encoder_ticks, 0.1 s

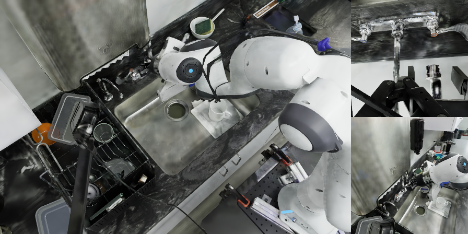R joints 36 20 -33 -118 -68 179 85, 707 112 359, 71 -10 -70, 15 99 1, 52. Camera 146 469 1209, 34 -30 -89, -65 -76 1
2461,2275,1667,703,1274,4090,3016,52

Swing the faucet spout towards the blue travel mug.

2448,2293,1672,716,1278,4101,3001,44
